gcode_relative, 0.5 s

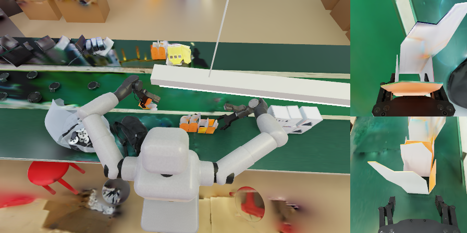R 392 -322 98, -15 71 -69, 99 11 -11, 72. L 539 208 93, 13 -10 -99, -93 32 -16, 50. Camera -158 -42 1140, 49 3 -87, 5 -100 0

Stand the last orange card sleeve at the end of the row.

T1 G91 G1 X0.0 Y0.0 Z0.0 A0.0 B0.0 C0.0 S72.4
T2 G91 G1 X-41.2 Y-57.2 Z4.6 A-12.3 B3.9 C2.8 S45.9
